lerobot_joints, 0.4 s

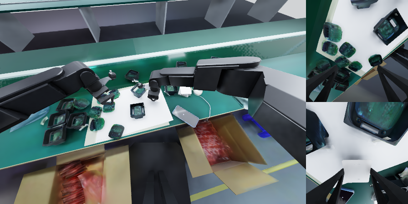R joints -66 10 99 -71 -67 10 69, 549 18 52, 1 2 -100, 98 -21 1, 64. L joints 45 -59 -60 112 66 8 -88, 464 280 166, 0 0 -100, -64 -77 0, 99. Torso joints 40. Base. Camera 220 28 551, 49 0 -87, 0 -100 0
{"right_j1.pos": -65.8, "right_j2.pos": 9.9, "right_j3.pos": 99.4, "right_j4.pos": -71.1, "right_j5.pos": -66.6, "right_j6.pos": 10.3, "right_j7.pos": 68.8, "right_grip.pos": 64, "left_j1.pos": 44.8, "left_j2.pos": -58.8, "left_j3.pos": -60.0, "left_j4.pos": 112.3, "left_j5.pos": 66.3, "left_j6.pos": 7.6, "left_j7.pos": -88.5, "left_grip.pos": 99, "t1.pos": 40.0, "forward.pos": 0.0, "left.pos": 0.0, "turn_left.pos": 0.0}

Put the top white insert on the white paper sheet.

{"right_j1.pos": -64.5, "right_j2.pos": 9.2, "right_j3.pos": 100.1, "right_j4.pos": -68.7, "right_j5.pos": -65.7, "right_j6.pos": 10.9, "right_j7.pos": 67.1, "right_grip.pos": 63, "left_j1.pos": 44.8, "left_j2.pos": -58.8, "left_j3.pos": -60.0, "left_j4.pos": 112.3, "left_j5.pos": 66.3, "left_j6.pos": 7.6, "left_j7.pos": -88.5, "left_grip.pos": 100, "t1.pos": 40.0, "forward.pos": 0.0, "left.pos": 0.0, "turn_left.pos": 0.0}
